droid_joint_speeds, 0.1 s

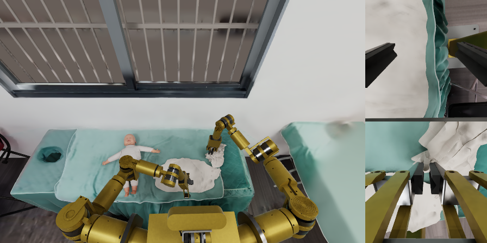R joints -22 77 49 -48 42 103 45, 534 -210 108, 4 0 -100, -18 -98 -1, 9. L joints 14 95 1 -88 -72 77 -16, 270 -30 83, -1 -26 -97, -100 7 -1, 90. Camera -87 47 1286, 62 -3 -78, -3 -100 1

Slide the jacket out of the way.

[0.13, 0.06, 0.02, 0.10, -0.01, 0.06, -0.03, 1.00, 0.00, 0.00, 0.00, 0.00, 0.00, 0.00, 0.00, 0.00]
